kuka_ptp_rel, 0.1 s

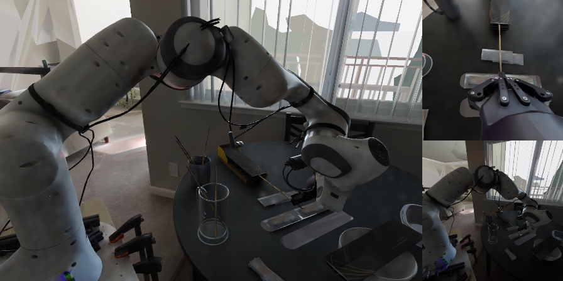R joints -2 53 -23 -86 60 111 44, 663 -106 56, 8 59 -80, 99 -13 0, 4. Camera 52 -504 562, 51 76 -39, 83 -56 1

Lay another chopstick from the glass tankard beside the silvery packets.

GRIP(0.2)
